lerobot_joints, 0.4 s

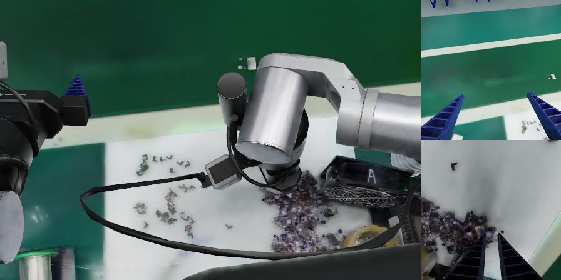R joints -61 -33 73 -86 -63 80 -128, 311 -111 34, -12 -2 -99, 96 26 -12, 21. L joints -8 8 7 -137 15 84 92, 435 210 249, 78 -15 -60, -16 -99 3, 103. Camera 149 15 906, 25 -3 -97, -13 -99 0
{"right_j1.pos": -61.2, "right_j2.pos": -33.4, "right_j3.pos": 73.5, "right_j4.pos": -86.1, "right_j5.pos": -62.6, "right_j6.pos": 80.4, "right_j7.pos": -127.8, "right_grip.pos": 20, "left_j1.pos": -7.8, "left_j2.pos": 7.7, "left_j3.pos": 6.6, "left_j4.pos": -136.6, "left_j5.pos": 15.0, "left_j6.pos": 83.8, "left_j7.pos": 92.1, "left_grip.pos": 100}

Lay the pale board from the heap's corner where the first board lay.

{"right_j1.pos": -60.3, "right_j2.pos": -32.0, "right_j3.pos": 75.4, "right_j4.pos": -95.8, "right_j5.pos": -58.0, "right_j6.pos": 82.9, "right_j7.pos": -116.8, "right_grip.pos": 0, "left_j1.pos": -7.8, "left_j2.pos": 7.7, "left_j3.pos": 6.6, "left_j4.pos": -136.6, "left_j5.pos": 15.0, "left_j6.pos": 83.8, "left_j7.pos": 92.1, "left_grip.pos": 100}
